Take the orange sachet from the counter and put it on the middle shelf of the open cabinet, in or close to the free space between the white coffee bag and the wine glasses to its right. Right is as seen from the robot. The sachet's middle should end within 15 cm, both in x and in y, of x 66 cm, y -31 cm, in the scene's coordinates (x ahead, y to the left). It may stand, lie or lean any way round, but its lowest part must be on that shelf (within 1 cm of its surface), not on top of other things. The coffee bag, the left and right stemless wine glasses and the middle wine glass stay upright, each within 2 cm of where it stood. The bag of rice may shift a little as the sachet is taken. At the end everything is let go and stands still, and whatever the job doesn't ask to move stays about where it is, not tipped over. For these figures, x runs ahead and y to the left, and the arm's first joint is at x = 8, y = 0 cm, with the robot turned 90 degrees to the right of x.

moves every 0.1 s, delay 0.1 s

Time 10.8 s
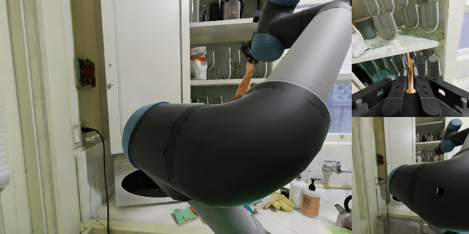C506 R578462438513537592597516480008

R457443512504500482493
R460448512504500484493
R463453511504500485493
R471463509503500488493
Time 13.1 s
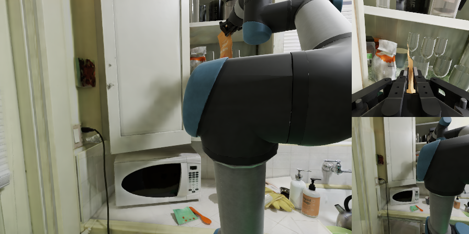C506 R560431457490515598598484512008

R513506525503484501493
R511506526503485501493
R505506527502488501493
R501506528501491501493
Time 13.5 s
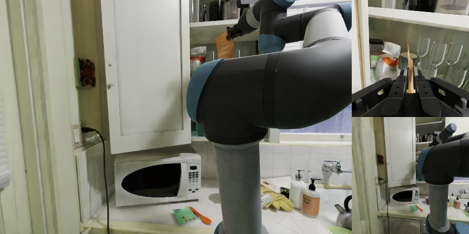C506 R564433467470511595594484531008

R495505528500496500493
R492505528
R490504526
R491504525
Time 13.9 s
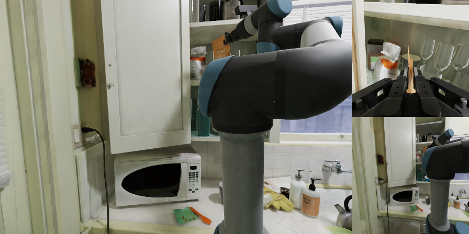C506 R562435477465511593592484536008

R492504522
R492504520
R494504515
R495505513
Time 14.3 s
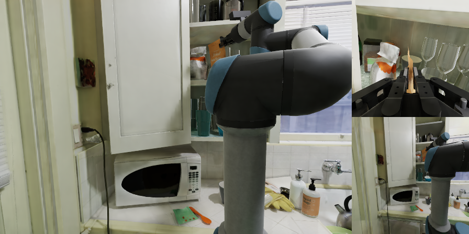C506 R559436485465511593592484536008

R497505508
R498505506
R499504502
R500505502
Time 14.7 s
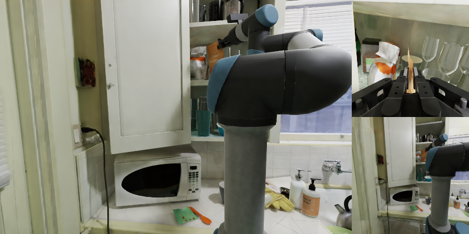C506 R558438487465511593592484536008

R500504501
R500502500
hold
hold
hold
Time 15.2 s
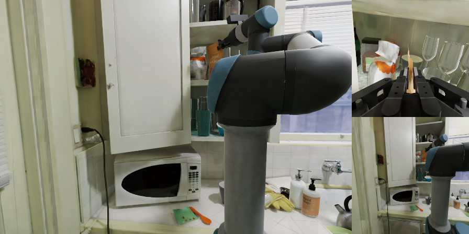C506 R558438488465511593592484536008

hold
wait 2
R500500499500500500531
R500500499500500500531
R501500497500500500531
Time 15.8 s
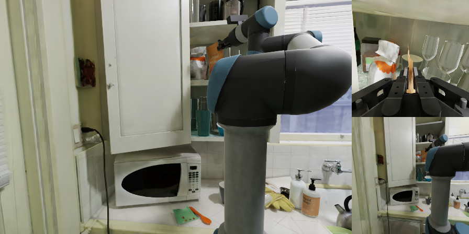C506 R558439488465511593592485536013

R501500497500500500520
R504500490500500500508
R506500484
R511500470501500500517
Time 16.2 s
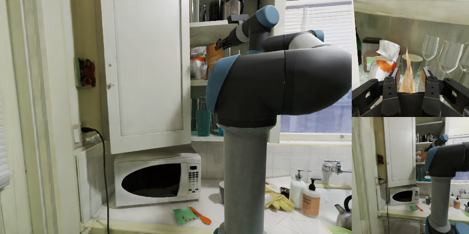C506 R559439485465511593592485536038

R514500461501500500517
R516500449500500500540
R515499444500500500534
R511499444500500500530
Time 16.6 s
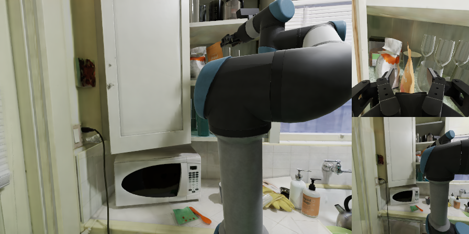C506 R564439470465510593592485536061

R507500448500500500518
R504500462500500499506
R502500473
R501500489
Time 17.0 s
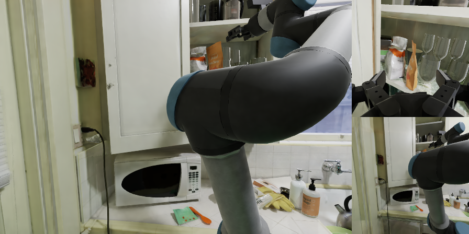C506 R567438453465510593592485536085

R501500496
hold
hold
hold
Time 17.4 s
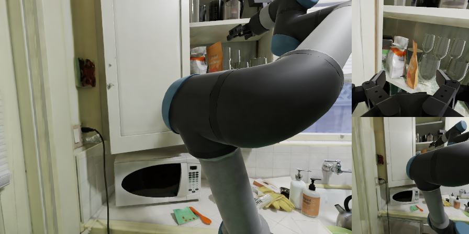C506 R567438451465510593592484536085

hold
hold
hold
hold
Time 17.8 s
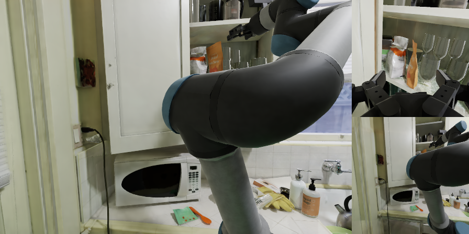C506 R567438451465510593592484536085

hold
hold
hold
hold
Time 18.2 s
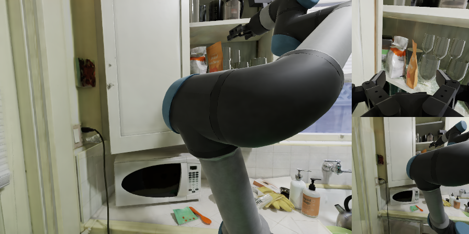C506 R567438451465510593592484536085

hold
hold
hold
hold
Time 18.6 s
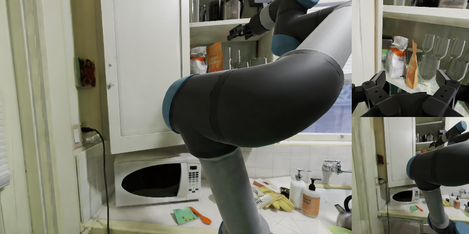C506 R567438451465510593592484536085

done
